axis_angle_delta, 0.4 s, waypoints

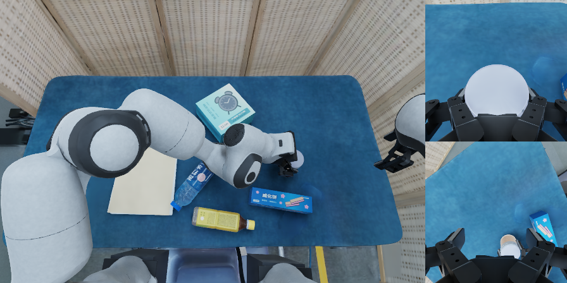R 374 -451 278, 0 0 -100, -87 49 0, 85. L 409 -287 56, 3 -73 -69, -100 -3 0, 67. Camera 154 5 838, 37 0 -93, 5 -100 2

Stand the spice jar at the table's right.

right position: 0.0 0.0 0.0
left position: 0.0 0.0 0.1; rotation: -0.06 0.99 0.09 0.5; gripper: 8.5
